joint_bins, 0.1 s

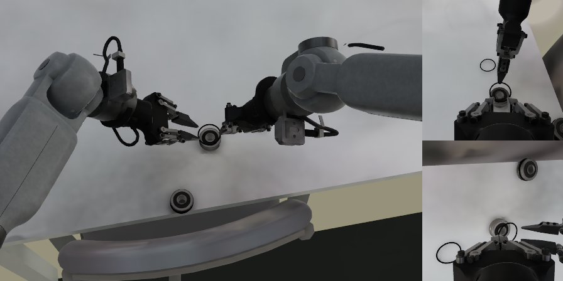R joints 28 56 -104 79 -24 21 -13, 544 -83 47, 19 42 -89, 6 90 43, 1. L joints 7 -70 37 -52 -11 8 62, 547 -31 62, -5 -67 -74, -100 8 0, 25. Camera 118 17 1083, 37 -7 -93, -18 -98 0

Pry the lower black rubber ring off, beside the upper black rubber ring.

129 122 127 130 124 131 134 0 128 129 127 127 127 128 128 71
